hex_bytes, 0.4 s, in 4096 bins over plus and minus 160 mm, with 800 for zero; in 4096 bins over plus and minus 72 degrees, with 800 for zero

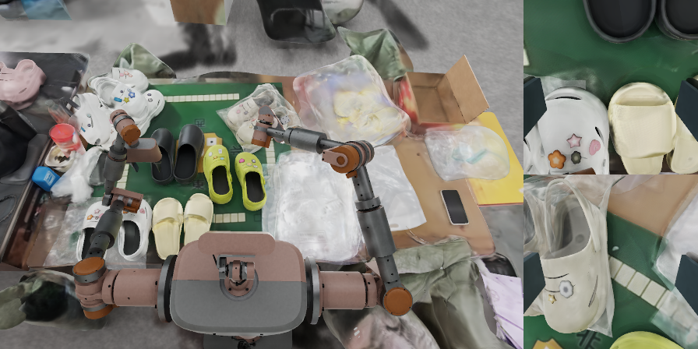R 88 998 786, 21 82 53, 54 35 -77, 78. L -419 1028 608, 0 100 -2, 100 0 1, 78. Camera 1900, 2 87 49, 100 -2 0

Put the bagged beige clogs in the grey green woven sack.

72B6D185981C7F181E000800800800800800800000
